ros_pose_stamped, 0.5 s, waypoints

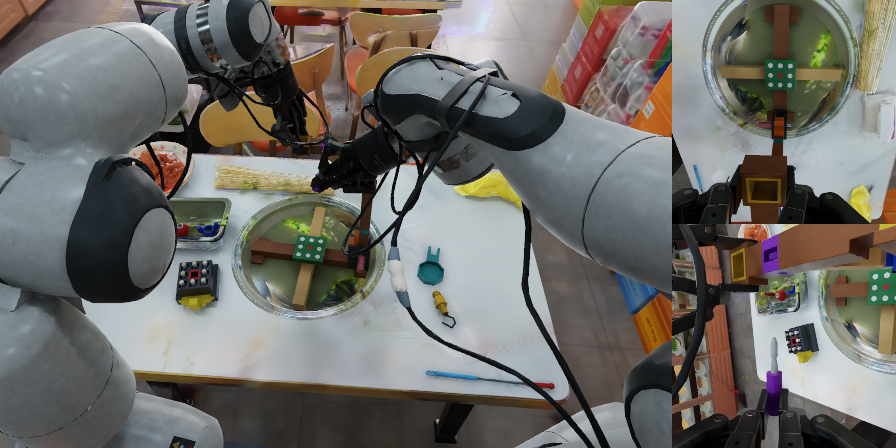R 436 72 378, 4 74 -67, -7 -67 -74, 12. L 559 121 365, -4 -29 -96, 100 -10 -1, 37. Camera -120 -2 952, 63 5 -78, 8 -100 0
right_pose: {position: {x: 0.4364, y: 0.0717, z: 0.3785}, orientation: {x: -0.914, y: 0.041, z: -0.002, w: 0.405}}
right_gripper: {position: 0.0124}
left_pose: {position: {x: 0.5592, y: 0.1214, z: 0.3646}, orientation: {x: 0.732, y: 0.665, z: -0.113, w: 0.095}}
left_gripper: {position: 0.0369}

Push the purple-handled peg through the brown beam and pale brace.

right_pose: {position: {x: 0.4620, y: 0.0713, z: 0.3663}, orientation: {x: -0.915, y: 0.036, z: -0.003, w: 0.401}}
right_gripper: {position: 0.0001}
left_pose: {position: {x: 0.5594, y: 0.1214, z: 0.3644}, orientation: {x: 0.732, y: 0.665, z: -0.113, w: 0.094}}
left_gripper: {position: 0.0001}
